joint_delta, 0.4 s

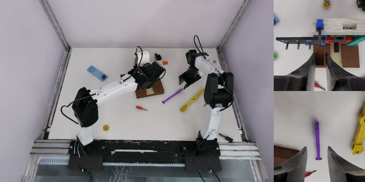R joints 5 118 92 -63 3 60, 377 -250 71, 2 -5 -100, -81 -58 1, 35. L joints -53 107 95 -43 -52 -47, 361 22 226, 85 19 -49, 22 -98 0, 14. Camera -185 27 990, 49 1 -87, 1 -100 -1

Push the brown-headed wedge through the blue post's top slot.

R500500500500500500499 L516510507521507523486
